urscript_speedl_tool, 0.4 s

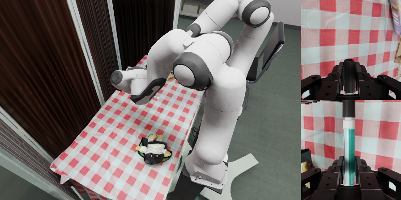R 19 782 747, -19 90 -40, 38 44 81, 14. L -70 786 774, 27 81 52, 34 -58 74, 13. Camera 934, 0 75 67, 100 0 0

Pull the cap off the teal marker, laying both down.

speedl(in_tool([-0.006, 0.001, 0.001, 0.00, 0.00, 0.00]), a=5) # right
rq_move(254) # right
speedl(in_tool([0.003, 0.001, -0.001, 0.00, 0.00, 0.00]), a=5) # left
rq_move(255) # left
